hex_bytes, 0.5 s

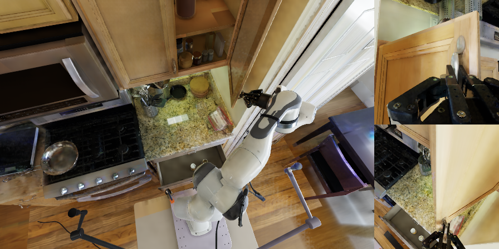R 298 795 563, -63 47 62, -70 0 -72, 12. Camera 1400, 0 90 44, 100 0 0

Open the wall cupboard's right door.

7FE7FF804800800800F6D
